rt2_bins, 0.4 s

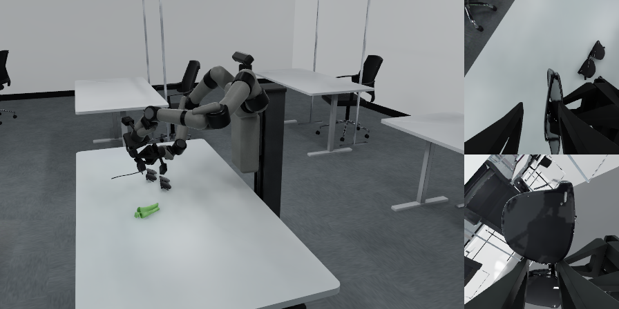R 537 -16 193, 88 48 3, -34 58 74, 29. L 561 -12 244, 25 -63 -74, -91 -42 4, 36. Base. Camera 681 1758 840, -30 -89 -34, -95 32 0

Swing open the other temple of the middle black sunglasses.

0 128 128 128 128 128 128 186 132 125 122 129 129 129 154 128 128 128
